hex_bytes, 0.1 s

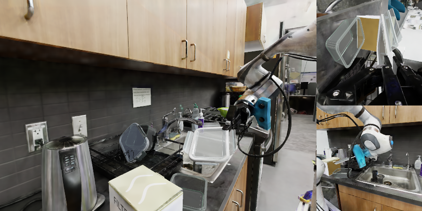R 259 168 573, -71 39 -59, -28 -92 -27, 9. Camera 401, 0 12 99, 100 2 0

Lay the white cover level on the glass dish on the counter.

7B27698F07498217E3FFF
